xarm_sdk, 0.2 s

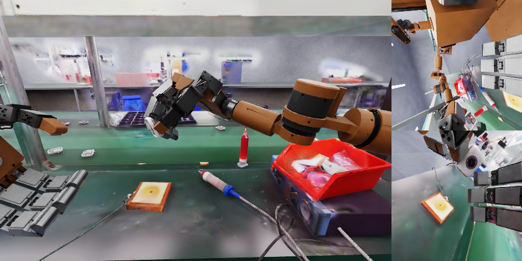R 504 91 210, -50 50 -71, -86 -20 47, 37, tips -134 -52 132, -144 -103 130, -111 -122 127, -89 -148 114. L 358 239 222, -11 -94 32, -51 -22 -83, 68, tips -131 54 134, -162 133 129, -136 159 128, -111 184 116. Base. Camera 72 1 364, 94 0 -35, 0 -100 0
right.set_servo_cartesian([504.4, 91.1, 209.5, 146.5, 32.1, -96.4])
right.set_gripper_position(276)
right.move_thumb(-134.3, -51.6, 132.2)
right.move_index(-144.3, -103.3, 129.6)
right.move_middle(-110.8, -122.3, 127.0)
right.move_ring(-89.1, -147.9, 114.0)
left.set_servo_cartesian([358.2, 238.7, 222.3, -68.9, -27.4, 163.3])
left.set_gripper_position(481)
left.move_thumb(-131.4, 54.2, 133.5)
left.move_index(-162.2, 132.7, 128.6)
left.move_middle(-136.4, 159.5, 127.8)
left.move_ring(-110.7, 183.9, 116.0)
base.move(0.0, 0.0, 0.0)

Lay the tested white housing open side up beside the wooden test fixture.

right.set_gripper_position(267)
right.move_thumb(-133.5, -51.3, 132.7)
right.move_index(-144.5, -103.5, 129.6)
right.move_middle(-110.7, -122.1, 127.0)
left.set_servo_cartesian([375.9, 224.3, 224.0, -68.4, -25.8, 165.0])
left.set_gripper_position(477)
left.move_index(-162.6, 133.1, 128.6)
left.move_middle(-136.5, 159.6, 127.7)
left.move_ring(-111.1, 184.4, 115.9)
